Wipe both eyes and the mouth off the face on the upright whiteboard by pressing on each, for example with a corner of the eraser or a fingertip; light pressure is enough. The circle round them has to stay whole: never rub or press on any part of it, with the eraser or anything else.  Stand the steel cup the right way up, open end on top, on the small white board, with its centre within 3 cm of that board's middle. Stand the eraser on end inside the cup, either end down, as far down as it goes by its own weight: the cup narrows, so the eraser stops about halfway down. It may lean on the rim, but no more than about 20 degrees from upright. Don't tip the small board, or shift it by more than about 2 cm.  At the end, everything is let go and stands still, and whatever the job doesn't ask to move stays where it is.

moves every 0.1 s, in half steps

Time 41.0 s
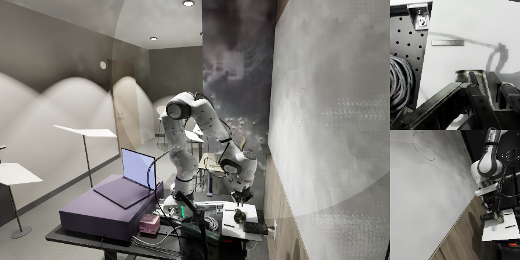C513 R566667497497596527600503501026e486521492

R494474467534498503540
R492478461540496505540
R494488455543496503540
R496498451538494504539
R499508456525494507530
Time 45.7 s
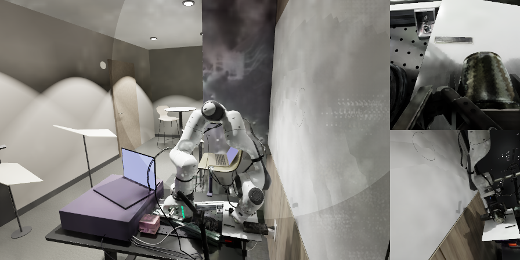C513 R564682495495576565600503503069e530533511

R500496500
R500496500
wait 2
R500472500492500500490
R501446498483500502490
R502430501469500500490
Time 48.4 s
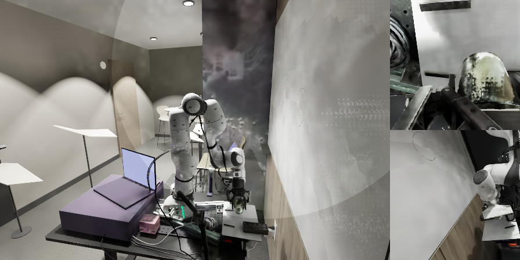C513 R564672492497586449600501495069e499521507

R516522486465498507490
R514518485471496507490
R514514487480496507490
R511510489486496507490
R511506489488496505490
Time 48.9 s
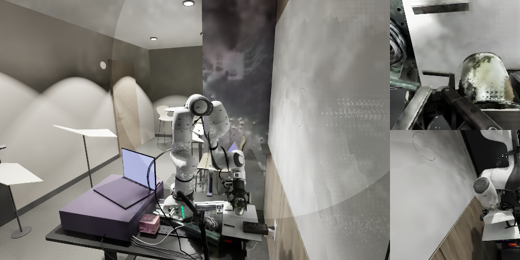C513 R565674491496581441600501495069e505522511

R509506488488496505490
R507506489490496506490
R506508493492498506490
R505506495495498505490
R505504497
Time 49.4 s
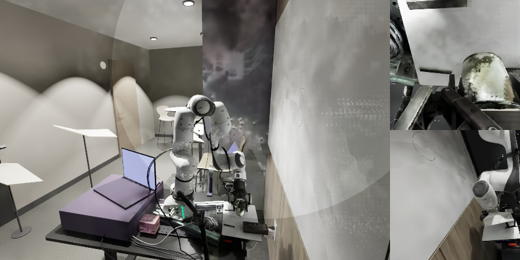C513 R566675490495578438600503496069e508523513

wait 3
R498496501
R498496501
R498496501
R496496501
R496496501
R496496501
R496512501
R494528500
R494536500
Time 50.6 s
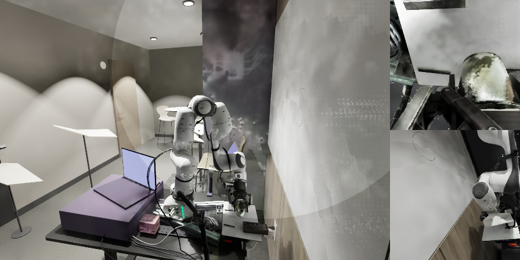C513 R567675490495577437600504496069e510524513

R493544502
R495540503
R497532503
R501524502
R505520503
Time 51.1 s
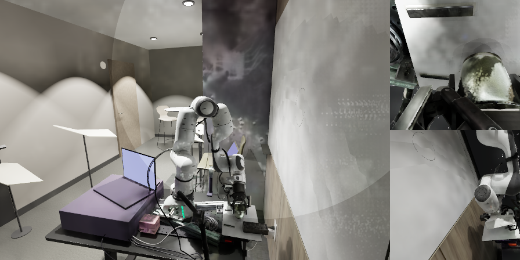C513 R565678490494577436600505496069e513525515

R505518503503500497520
R506518502503500497520
R504516501501502498520
R502512499500502500513
R502508499500500500505
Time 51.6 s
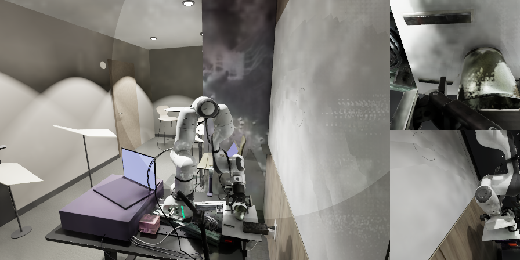C513 R566680490495578437600504496088e514526515

R504504499
hold
hold
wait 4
R499474512502498501500
R501448525504494501500
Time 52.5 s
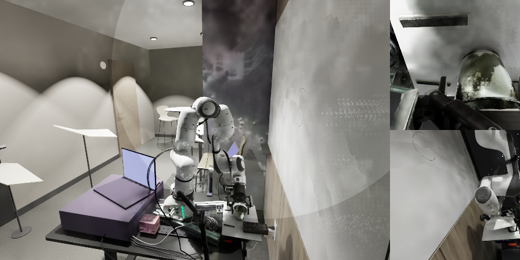C513 R567680491496578437600503497088e513525515

R503406542507488504500
R502370552510482509500
R500370531515470512500
R497386505519462515500
R489418472522458518500
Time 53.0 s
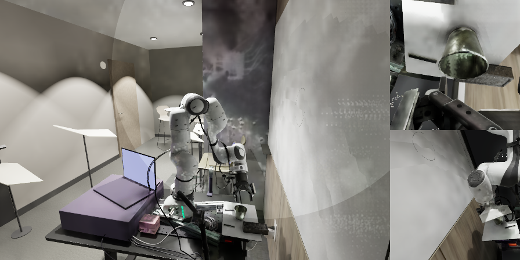C513 R573663497502581442599507514088e498521509

R484444452523456521500
R486462444526454519500
R494470445526452517500
R497474449524450517500
R500476452525450515500
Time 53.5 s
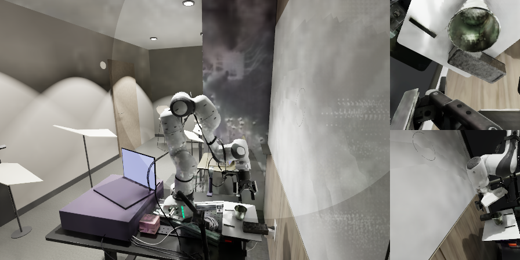C513 R574657487506589455589515542088e484520499

R501480457525450515500
R503482459525450515500
R504486464525450515500
R504488468525452515500
R508490469525452515500
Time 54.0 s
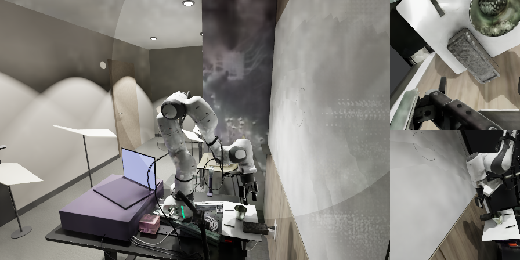C513 R576655478509595471570515570088e478521492

R514490471524452517500
R517492474524450517500
R520494479525450515500
R522498481525450515500
R522502481523454514500
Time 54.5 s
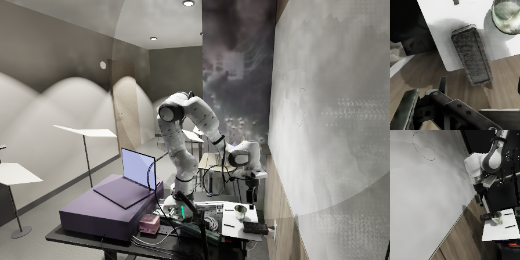C513 R579655473506599488545508589088e479522488

R519504484515466512500e542496505
R516504486511470511500e544496512
R514504485509472513500
R514506485511470513500
R510504486509476513500
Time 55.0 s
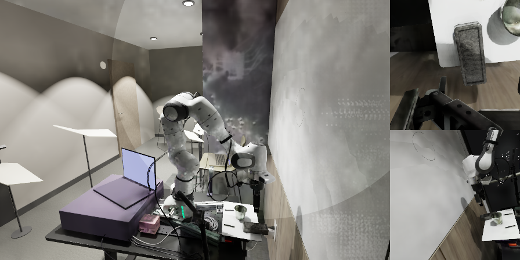C513 R581656471503600497528503596088e484522488

R510502486510478511500
R510500486510478511500
R506498491508482510500
R506498493504488507500
R502498499503494505500
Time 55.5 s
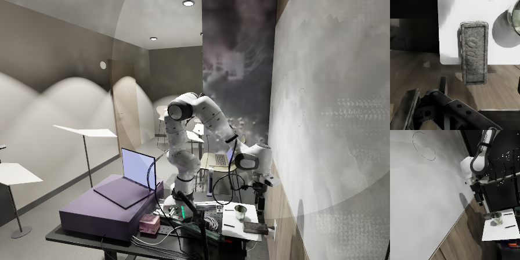C513 R583656469499600500517500599088e489522489

R501498502503496505500
R499496502
R499496502
R500496500
hold
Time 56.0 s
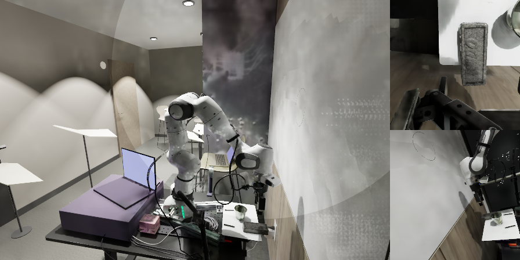C513 R583656469497600502515499599088e490522490

hold
hold
hold
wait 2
R499524504
R497550505500498500500
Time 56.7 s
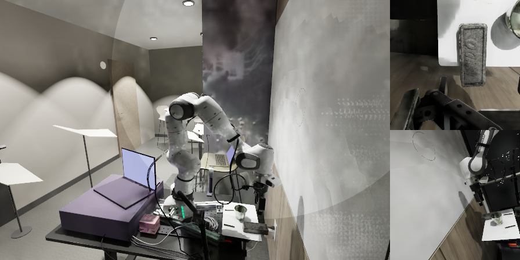C513 R583657469496600503515498599088e492522492

R495574505
R494592500496496499500
R493592494492496500500
R492588483487496501500
R491582479485498500500
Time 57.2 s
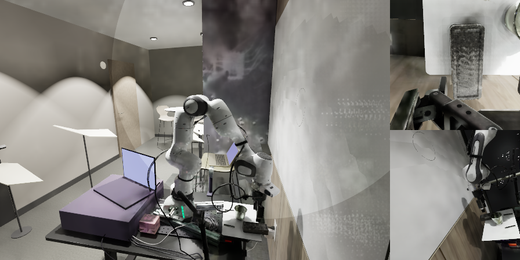C513 R583670473497600507514494599088e508523505

R489580478487498501500
R487576478491498502500
R489570478494500500500
R493560480
R496550482
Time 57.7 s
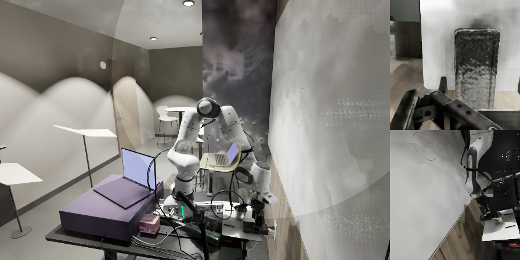C513 R581682472496600504513497599088e521529514

R500534485
R499520487
R501508488
R501504490
R500500492
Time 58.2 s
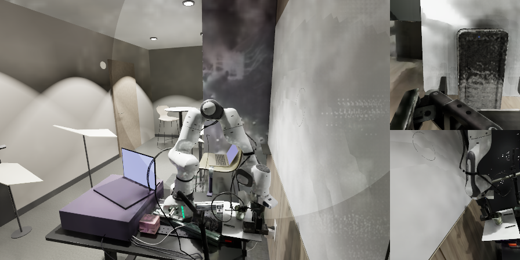C513 R581685471495600503513498599088e525531515

R500500492
R498500493499500498460
R497498497498500499460
R496498499498500499460
R496498501500500500460
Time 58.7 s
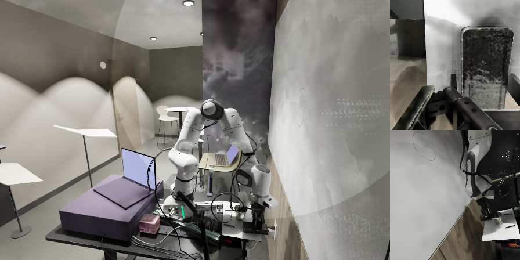C513 R582685470496600502513499599065e525531515

R496498501500500500460
R495498503500500500460
R495498503500500500460
R495498503500500500460
R495498503500500500460
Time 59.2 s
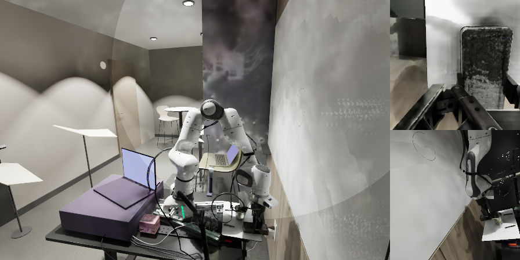C513 R582685470496600501512499599051e525531515

R495500503
R495500503
R495500503
R497500503
R499472502507506506490
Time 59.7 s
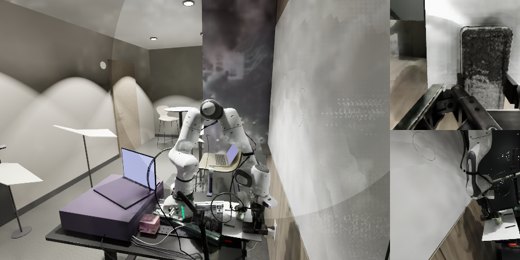C513 R581685470496600501513499599051e524530514

R501442502511510511490
R503400503520516518490
R512364507527522522490
R515358514533528523490
R512364518534530526490
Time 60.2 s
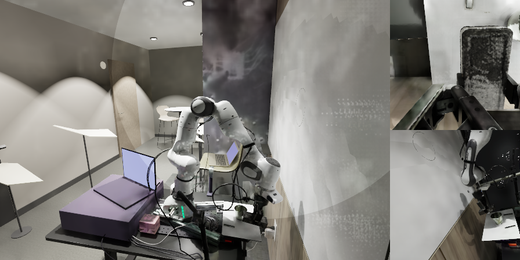C513 R579669471484597516526489596051e515526508

R506394522533530530490
R502420523530528533490
R500446523528528534490
R501462525528528534490
R505474526528528534490
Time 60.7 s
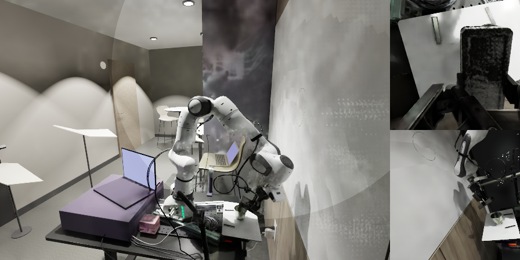C513 R575655476472587541546475585051e515526505

R507480527529528537490
R509482527529528537490
R512482526529528537490
R514482526530528535490
R515480529532528535490
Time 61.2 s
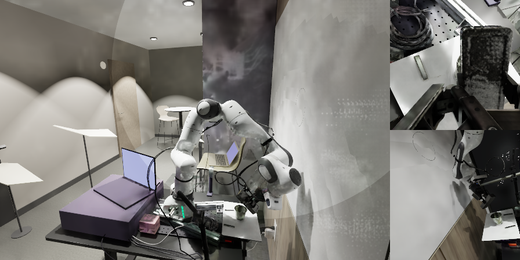C513 R571650481464569562567472569051e526531505

R516480531532528534490
R516480531532528534490
R516480531532528534490
R516480531532528534490
R516484531534528534490
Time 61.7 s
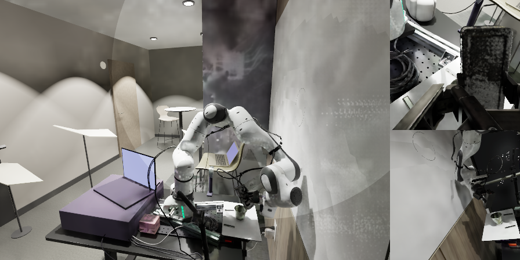C513 R568646487465547581584477549051e535538501

R516488531535528532490
R517496529535528532490e556556469
R517502529535530532490
R517508529535530532490
R517514527535530532490
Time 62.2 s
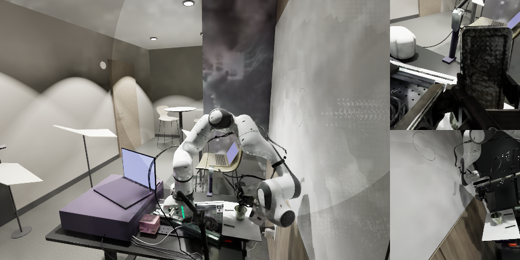C513 R566645492474523594595487529051e541544495

R519514522527522524490
R518518519523518521490
R520516518520516518490
R520514518519516515490
R521514516519518513490
